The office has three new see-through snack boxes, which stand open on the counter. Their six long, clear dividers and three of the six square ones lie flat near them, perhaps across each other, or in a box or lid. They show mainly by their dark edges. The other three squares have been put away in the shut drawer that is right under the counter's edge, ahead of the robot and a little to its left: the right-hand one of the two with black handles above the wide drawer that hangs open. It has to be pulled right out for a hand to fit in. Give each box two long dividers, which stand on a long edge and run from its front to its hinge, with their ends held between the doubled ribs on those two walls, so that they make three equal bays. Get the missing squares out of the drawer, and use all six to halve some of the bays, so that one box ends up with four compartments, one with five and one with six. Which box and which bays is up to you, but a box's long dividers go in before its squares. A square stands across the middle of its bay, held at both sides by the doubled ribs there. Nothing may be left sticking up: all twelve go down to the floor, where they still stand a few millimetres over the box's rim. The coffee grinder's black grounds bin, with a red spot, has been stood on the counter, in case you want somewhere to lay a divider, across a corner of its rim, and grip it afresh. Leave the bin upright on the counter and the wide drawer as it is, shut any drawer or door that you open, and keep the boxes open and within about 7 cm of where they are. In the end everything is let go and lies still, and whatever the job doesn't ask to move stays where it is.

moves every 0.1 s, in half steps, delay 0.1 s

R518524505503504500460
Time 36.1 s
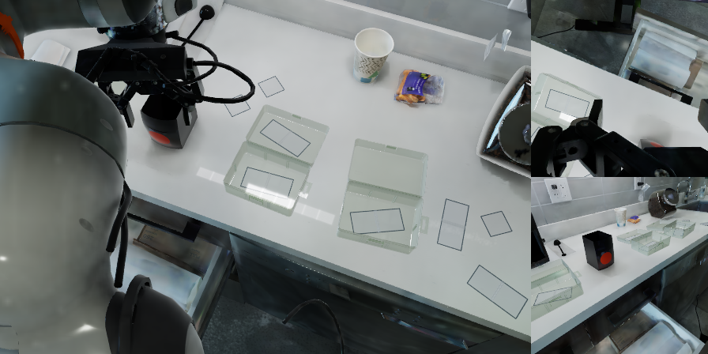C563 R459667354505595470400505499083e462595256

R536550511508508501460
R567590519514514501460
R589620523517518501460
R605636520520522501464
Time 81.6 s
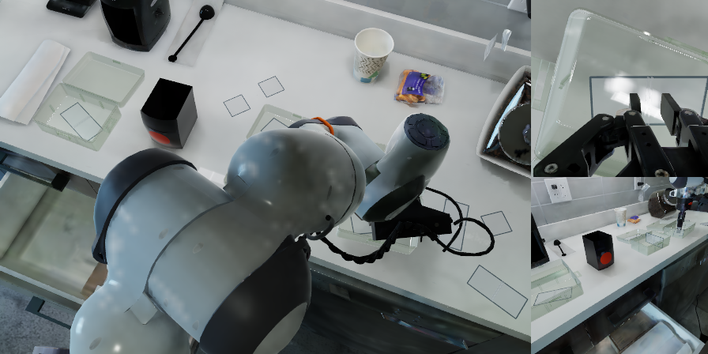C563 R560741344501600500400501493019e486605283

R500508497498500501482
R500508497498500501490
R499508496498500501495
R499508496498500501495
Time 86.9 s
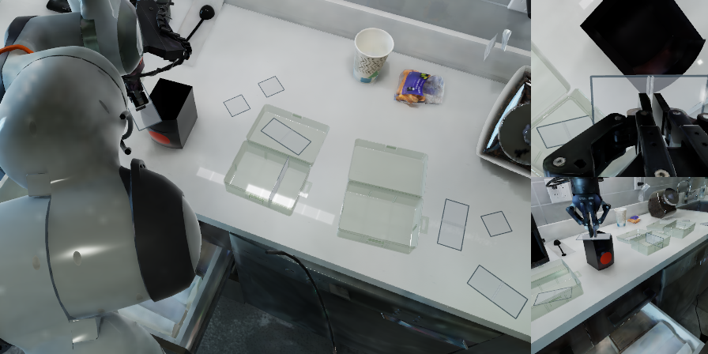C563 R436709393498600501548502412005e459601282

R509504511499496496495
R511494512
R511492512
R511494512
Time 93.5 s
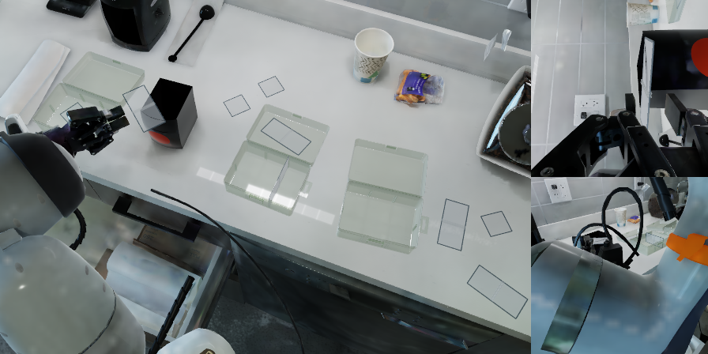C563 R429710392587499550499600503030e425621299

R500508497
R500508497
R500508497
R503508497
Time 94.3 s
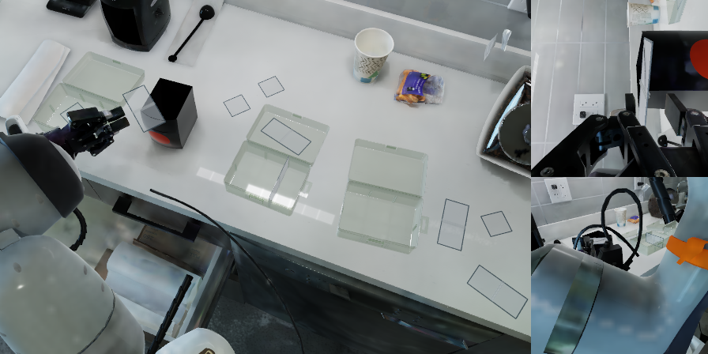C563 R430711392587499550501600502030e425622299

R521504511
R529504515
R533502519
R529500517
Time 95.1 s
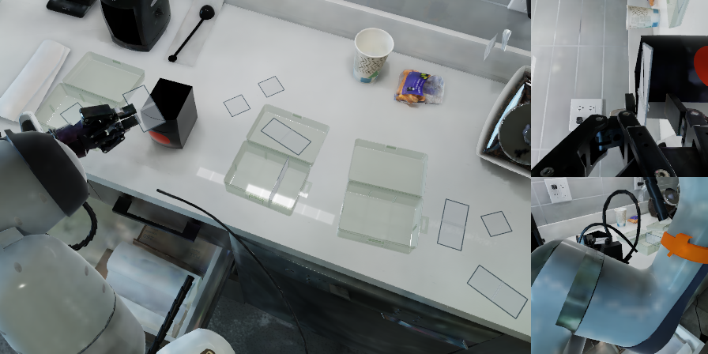C563 R435712394587499549501600501030e426622300

R504496507
R504496507501496502470
R504496507501496502470
R504496505500498503473
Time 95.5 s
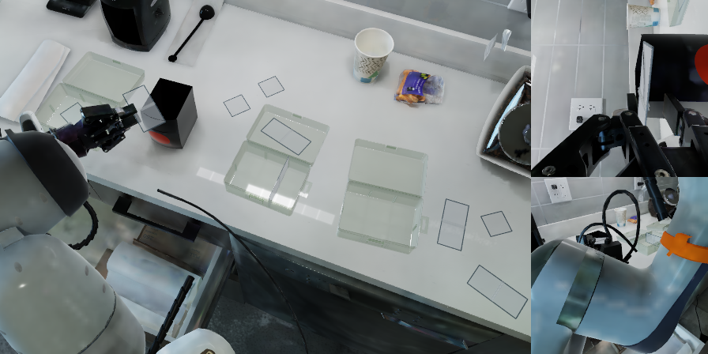C563 R435712395587499549501600501018e426622300

R504496502500498503482
R502496499500500503491
R499500496498500501495
R499502496500500500495
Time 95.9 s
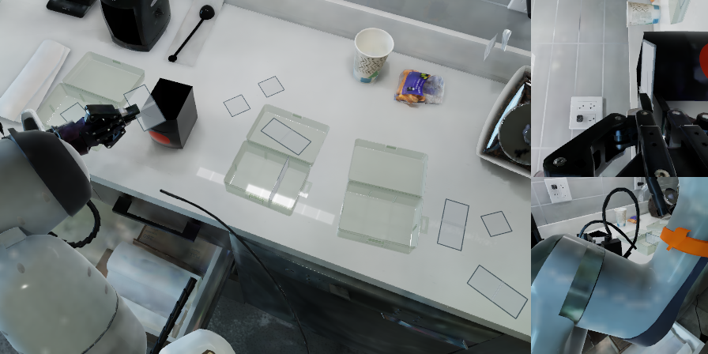C563 R436711395587500550500600501005e427621300

R497500497500500500495
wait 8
R489480494
R477460486
R493436477498502504496
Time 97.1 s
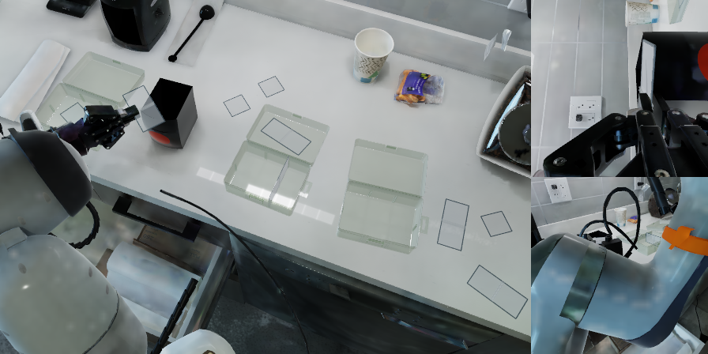C563 R434711395586500551499600501005e428619298

R512418468494504508496
R567436455483508529496
R611460445471510552496
R640484441461508571496
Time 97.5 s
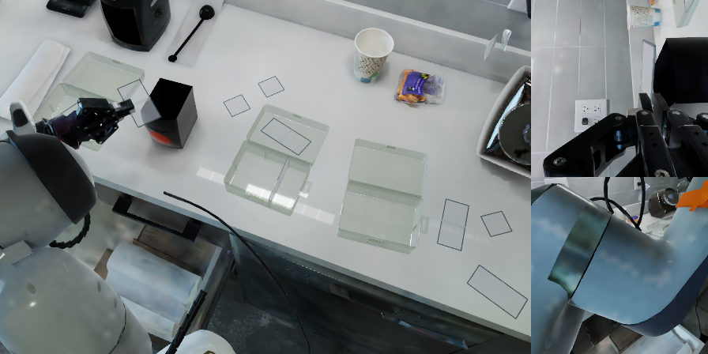C563 R439703392587511548489599496005e436611290

R650488440459508581496
R646488436459508584496
R638492433460508585496
R626496435462506587496
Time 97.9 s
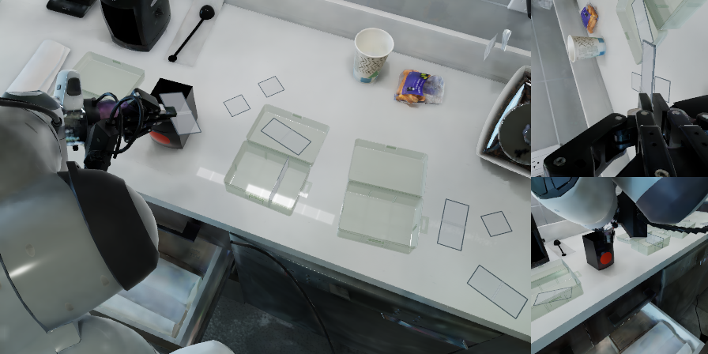C563 R462703385576555534449584479005e455599273

R619502438463506588496
R614508445466506588496
R608512453467506587496
R599520461470506585496
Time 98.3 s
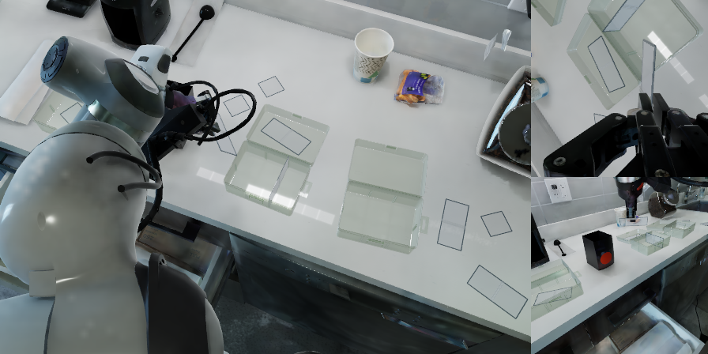C563 R481704375545588516417547470005e467596258

R590526469472506583496
R571530483480504568496
R558532497484504554496
R535540507487502530496
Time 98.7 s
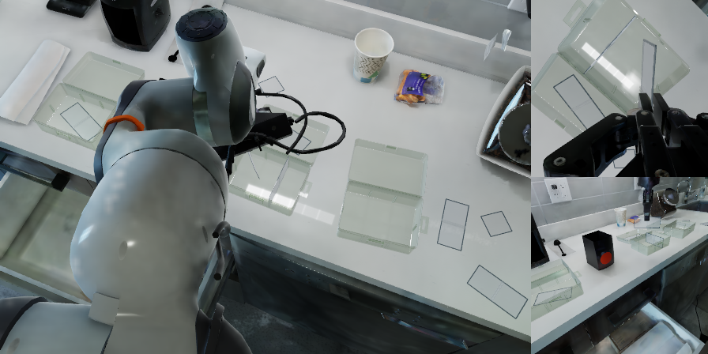C563 R494708368507600505405508470005e472596256

R516546515489500515496
R504542520491498505496
R501534523494498502496
R503526524
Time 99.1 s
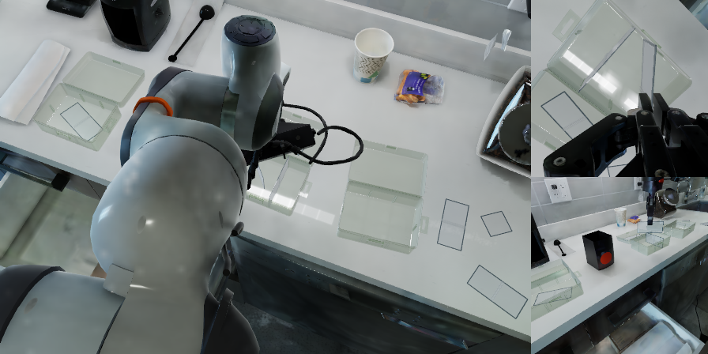C563 R495714366501600500405501470005e473596260

R504520526
R505514524
R505512524
R504510523
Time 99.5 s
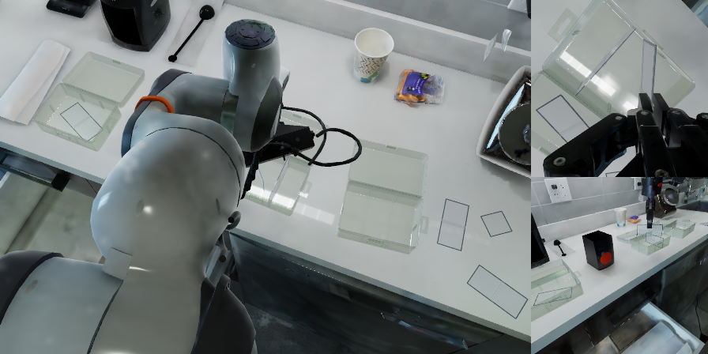C563 R495716367501600499405501469005e472596262

R506506522
R506506522
R506504522
R506504522
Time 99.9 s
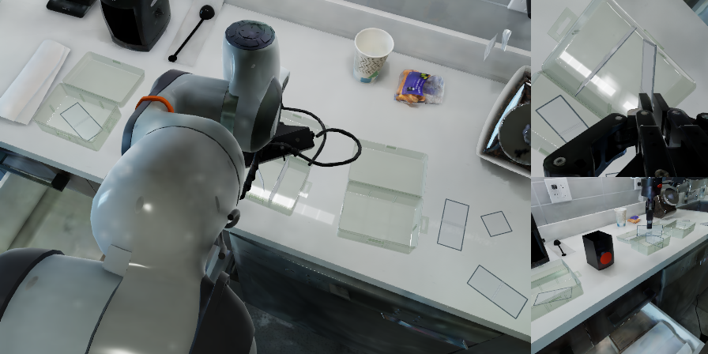C563 R495716367501600500405501469005e472596263

R506504519
R503502516
R502502511
R500500506
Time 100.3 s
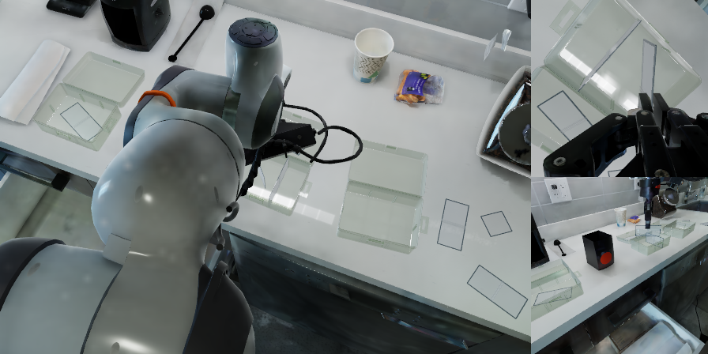C563 R496717370501600500405500469005e472597265

hold
hold
R499498496
R499498496
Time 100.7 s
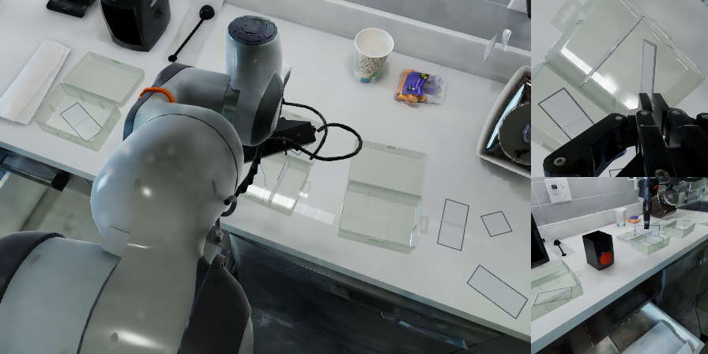C563 R496717370501600500405501469005e471597266

R499498496
R499498496
R499498496
R499498496
R499498496
R498506494
R496514495500500503496
R496522495498500504496
R497528497498500507496
R500532497
R502534499
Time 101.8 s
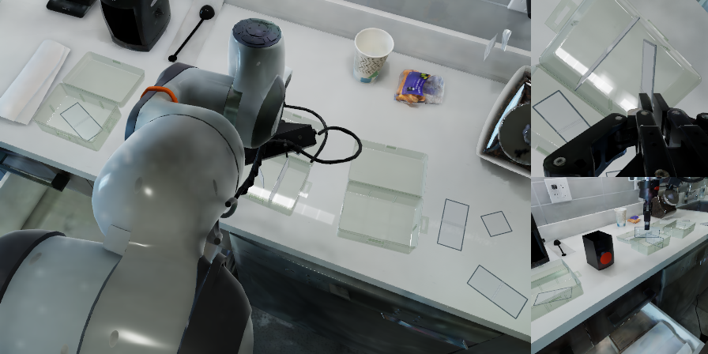C563 R495719369497600499405497469005e471597267

R501530502
R503524503500502500496
R503520503500522500496
R503516503500542500496
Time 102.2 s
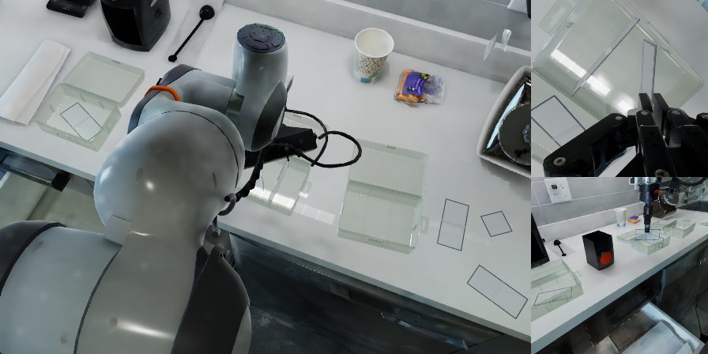C563 R495721369496600499404496471005e471597269

R503514503499560498496
R504514502500570497496
R504514502500572497496
R503514500500570497496
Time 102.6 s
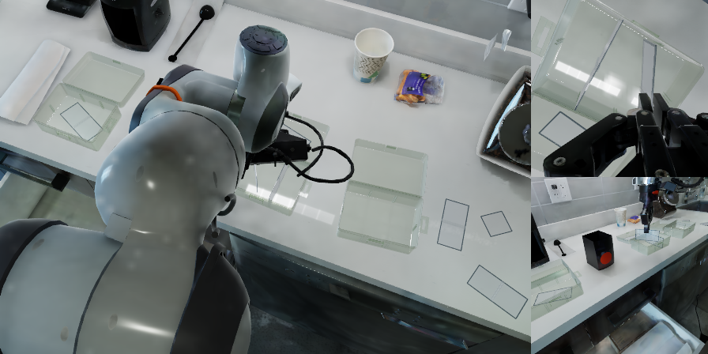C563 R495722370496600500400496500005e471597269

R503512497499562498496
R502510499499554498496
R502508499500550497496
R500508500500548497496
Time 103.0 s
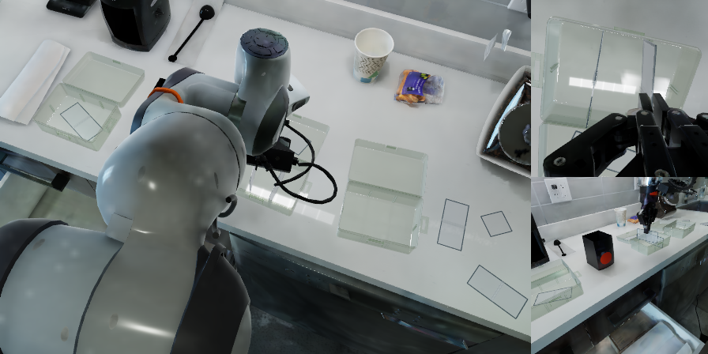C563 R496722370496600500404496527005e471597269

R499510498500534497496
R499508496500522497496
R500508497502512499496
R500508497502508499496
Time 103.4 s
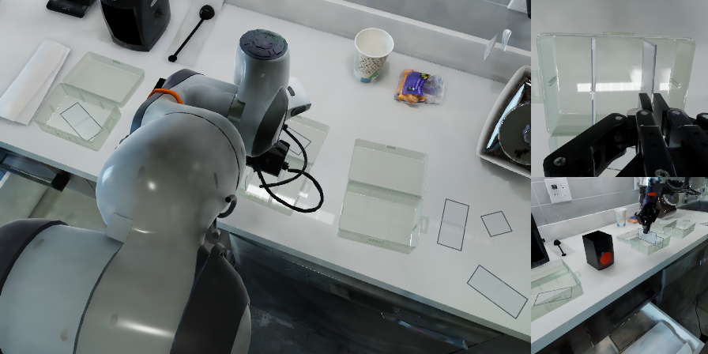C563 R496723370496600501408496539005e471597269

R500506497500506497496
R499506496500506497496
R499506496
R500504497
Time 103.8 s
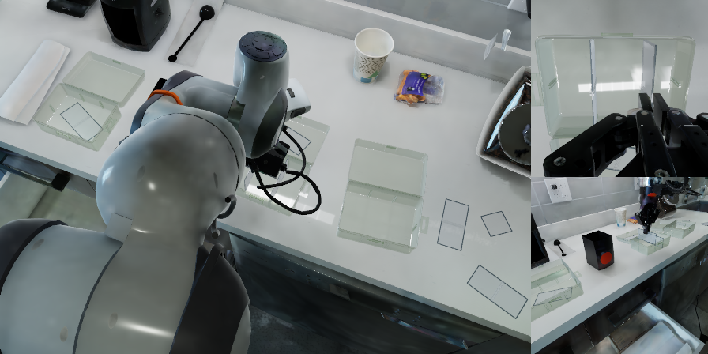C563 R495723370496600501409496541005e471597269

R503502497
R503500497
R503498497
hold
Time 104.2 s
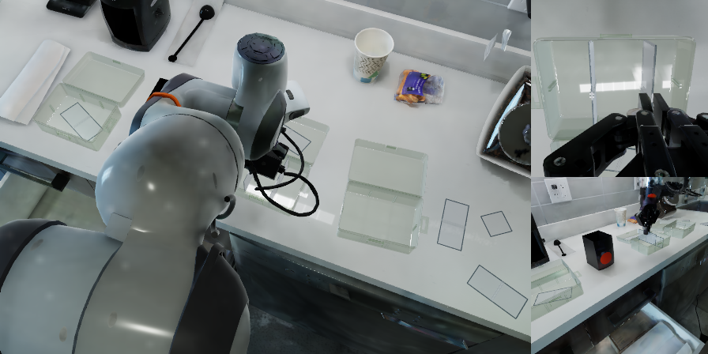C563 R496724370497600501409497542005e471597269

hold
hold
hold
R500500500
R500502500
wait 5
R500502500
R500504500
R500504500
R500506500
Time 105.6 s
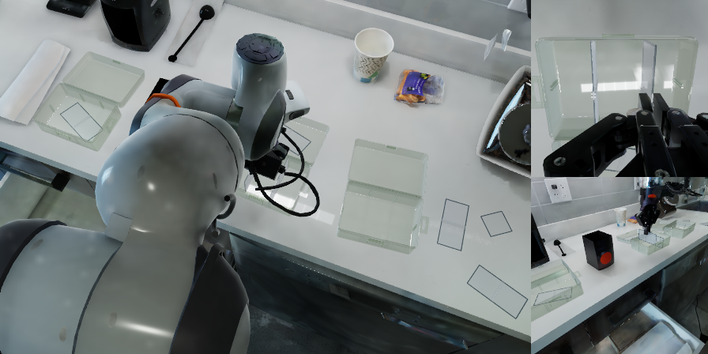C563 R496724370497600501409497541005e471597269

R500506500
R500508500
R500510500
R501512502
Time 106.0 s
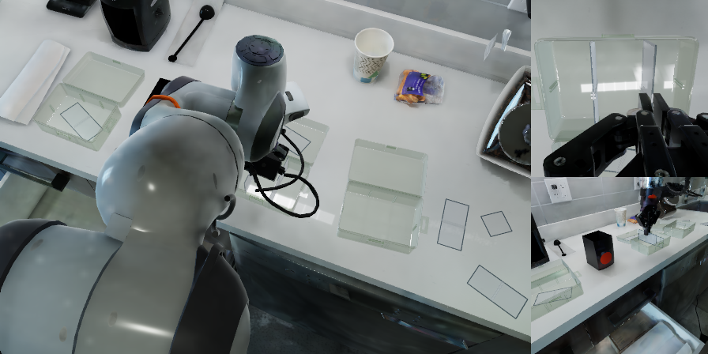C563 R496724370498600501409497541005e471597269

R501514502
R503516503
R501516504
R501514504
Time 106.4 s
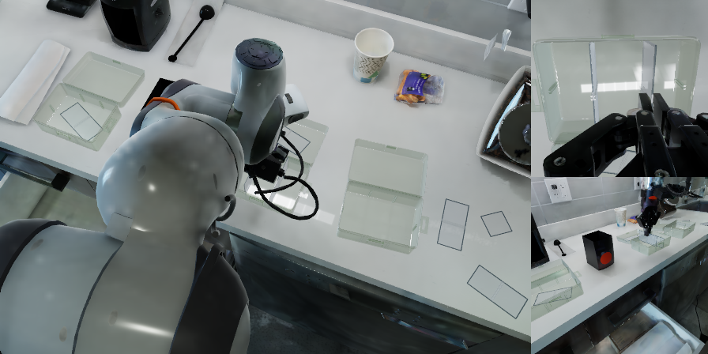C563 R496725369498600501409497541005e471597269

R502512506
R502510506
R501510507
R501510507
R502508506
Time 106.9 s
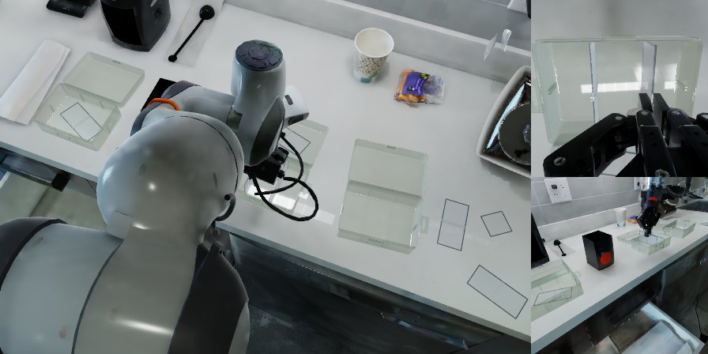C563 R496726369498600501409497542005e470597270

R502504506
R502500506
R502498506
R502496506
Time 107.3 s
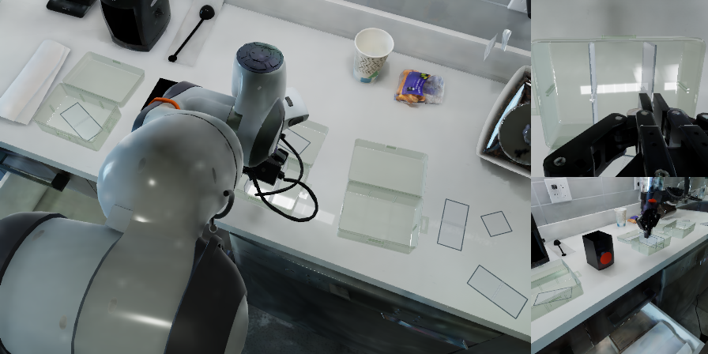C563 R496727369497600501409497541005e470598271

R503496503
hold
hold
hold
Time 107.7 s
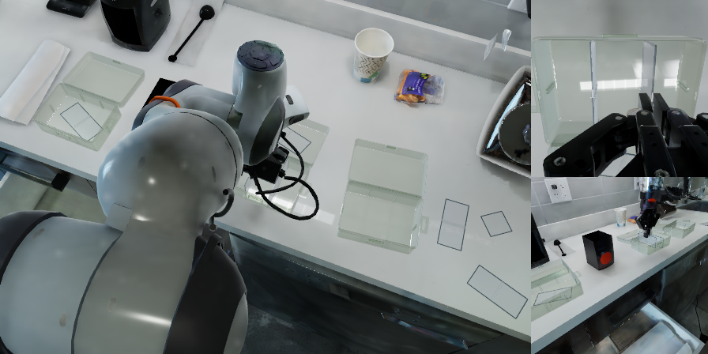C563 R496727370497600501409497541005e470598271

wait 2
R499504498
R499506498498502501496
R499514498
R499520498
R499522498
R498522501
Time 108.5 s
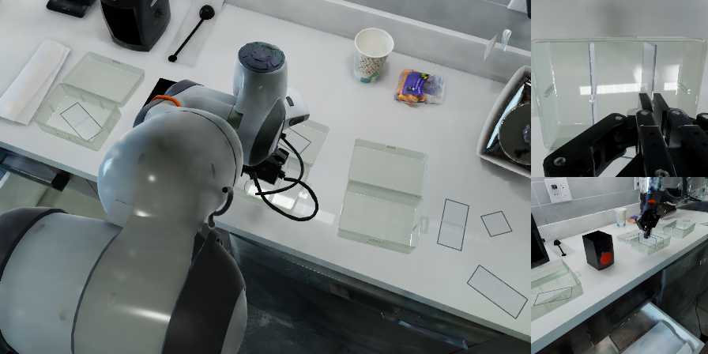C563 R496729369497600500409497542005e470598272

R500520503
R500518503
R500516503
R500512503
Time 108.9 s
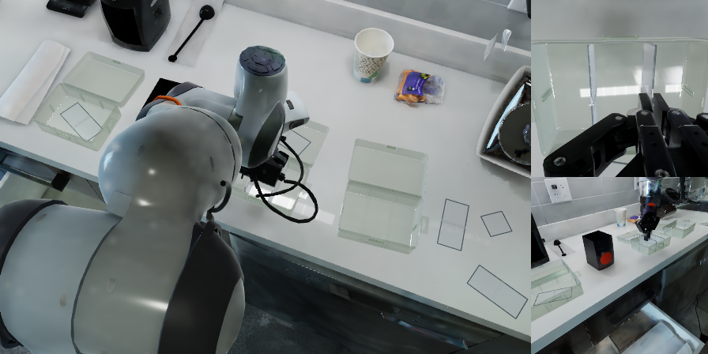C563 R496731369496600500409497542005e469598274

R500508503
R498506504
R497504503
R498504501
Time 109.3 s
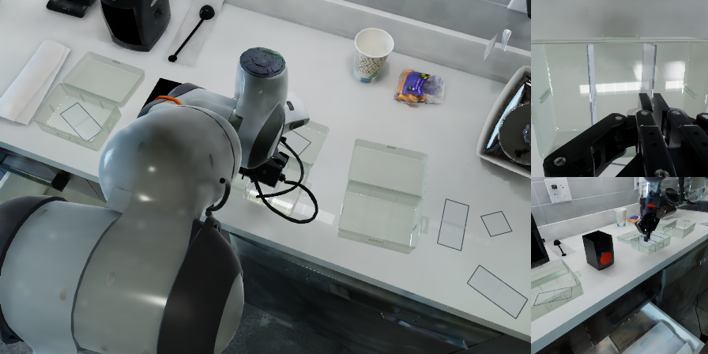C563 R496732370497600500409497542005e469599275

R497504500
R496504498
R496504495
R496502495
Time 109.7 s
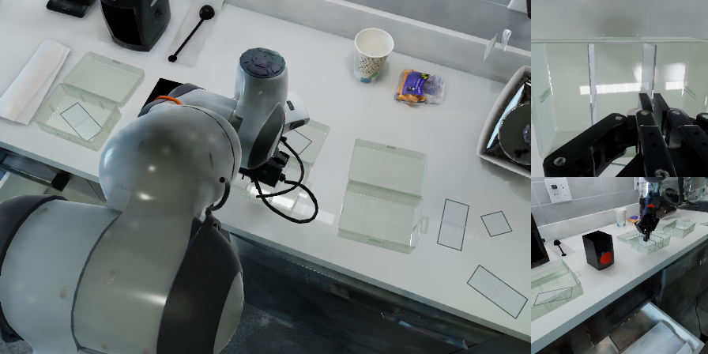C563 R496732370497600501409497542005e469599275

R496502495
R496502495
R496502495
R496502495
R496502495
R496502495500500500518
R496502495500500500518
R496502495500500500516
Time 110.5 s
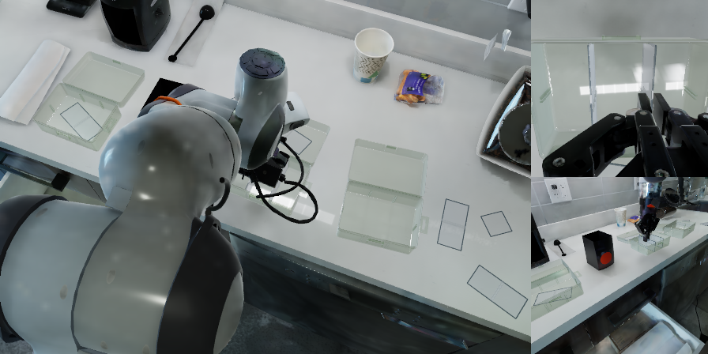C563 R496733370497600501409497542015e469599275

R498496501500500500507
R502492506
R504490507
R504490507
R502490506
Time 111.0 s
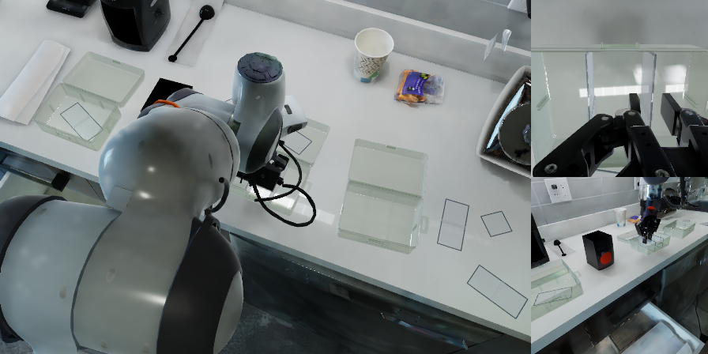C563 R495733369497600501409497542023e469599275

R503492503
R501494502
R502496499
R502472496
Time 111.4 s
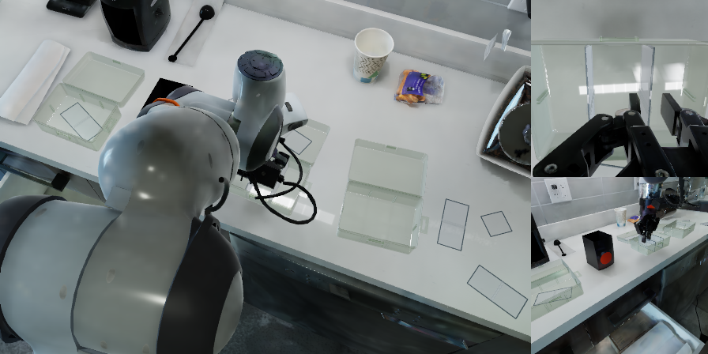C563 R496732370497600501409497542023e469599275

R503446495
R511434506500480503500
R520434520498460504500
R530456535497436505540
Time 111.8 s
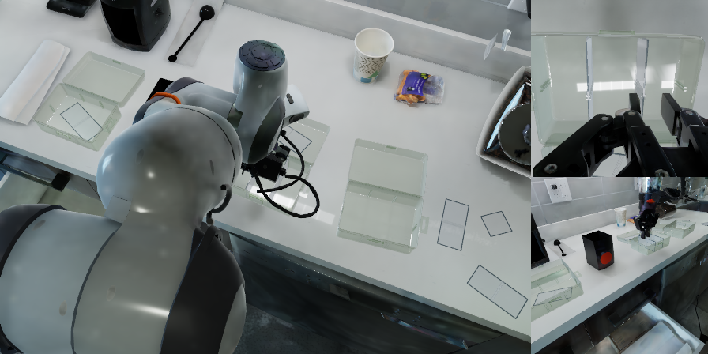C563 R496725372496600502406495535023e470598273

R538480546495422507540
R540500558494416508540
R544516565491412505534
R544524571490410504526
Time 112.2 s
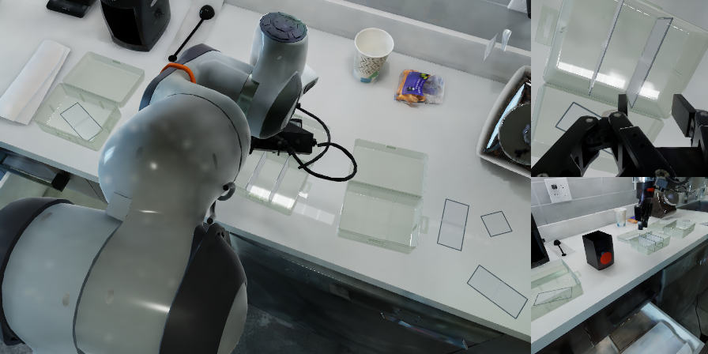C563 R500719378491600500400491496051e470600277

R542528575490408504517
R539538578488408505509
R539548578488410505500
R536556572488418505500
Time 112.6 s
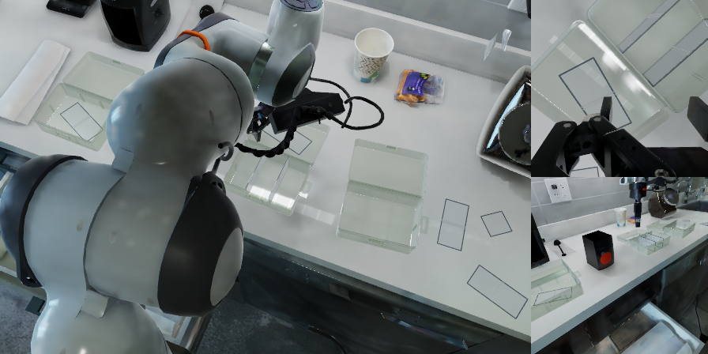C563 R506721386491599493413489452068e469605290

R534562566488426505500
R525556553490444504500
R518546542493456504500
R511532530494472502500
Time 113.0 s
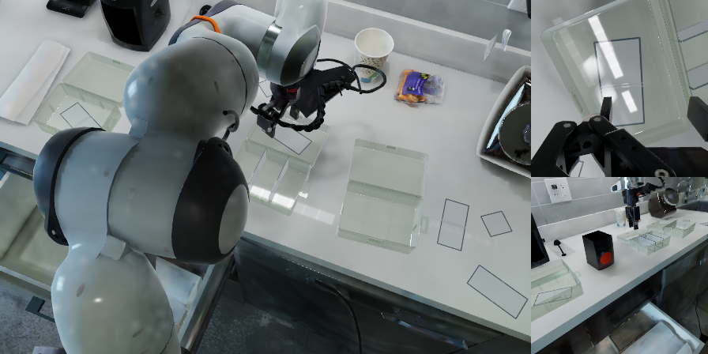C563 R510727393493599487432486428068e470612301

R506520519496484501500
R502514511496492501500
R499512508496494501500
R500512506
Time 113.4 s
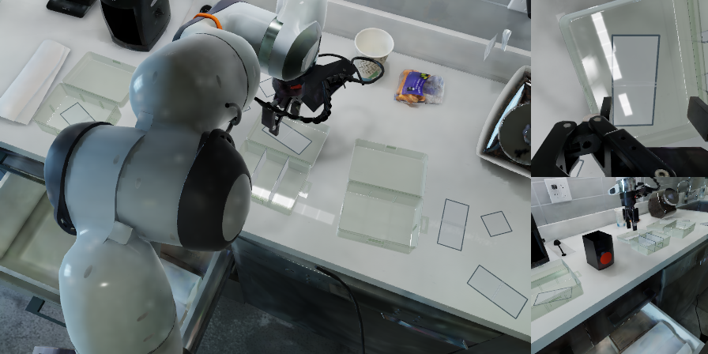C563 R511728395494599486436485424068e471614304

R498514504
R501514504
R500512503
R501506502
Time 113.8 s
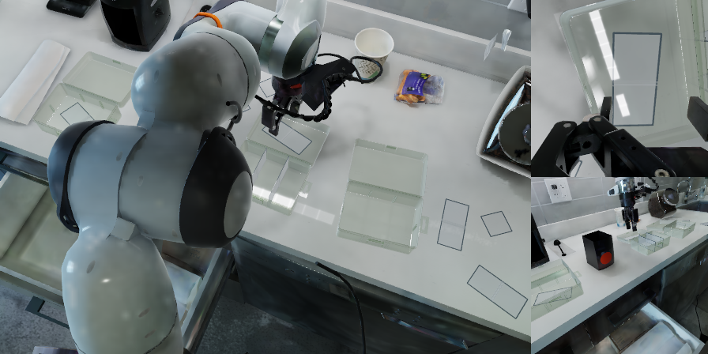C563 R511730395494599484438484423068e471615306

hold
hold
R500496500
hold
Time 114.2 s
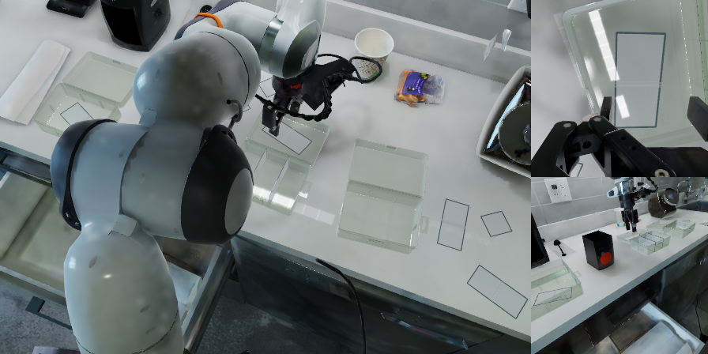C563 R511730396494599484438484423068e471616306

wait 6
R516510488500502500500
R535522480500504500500
R536538477
R530554476
R515558487
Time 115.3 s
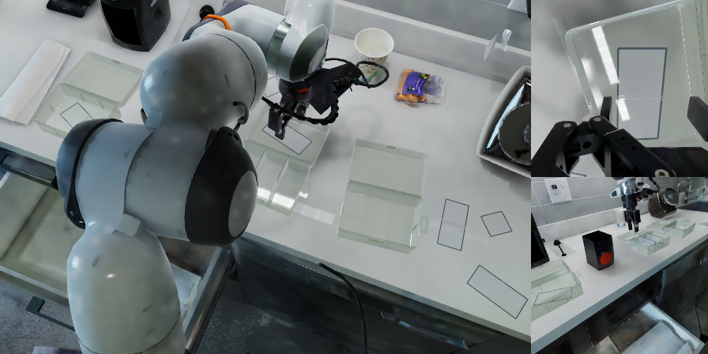C563 R515732392493598483437482425068e472617307

R503558495
R497548503
R497538505507502499500
R498526507507502499500
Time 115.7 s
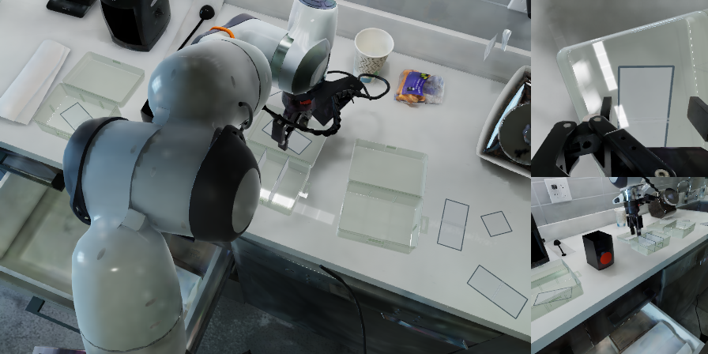C563 R516739391493598482437482425068e473618308

R500518506507502499500
R500512506506502500500
R501510507506502500500
R501510507506502500500
